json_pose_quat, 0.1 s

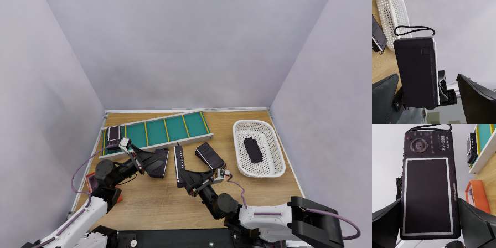R 203 -9 229, 86 50 10, 9 4 -100, 76. L 258 86 266, 56 -83 4, -17 -6 98, 86. Camera -66 -8 887, 62 -3 -78, -5 -100 -1
{"right": {"position": [0.203, -0.009, 0.229], "rotation": [0.639, -0.584, 0.333, -0.374], "gripper": 0.076}, "left": {"position": [0.258, 0.086, 0.266], "rotation": [0.669, 0.676, 0.144, 0.274], "gripper": 0.086}}

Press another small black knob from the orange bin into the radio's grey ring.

{"right": {"position": [0.194, -0.006, 0.213], "rotation": [0.583, -0.644, 0.279, -0.409], "gripper": 0.061}, "left": {"position": [0.248, 0.164, 0.214], "rotation": [0.544, 0.754, 0.211, 0.303], "gripper": 0.082}}
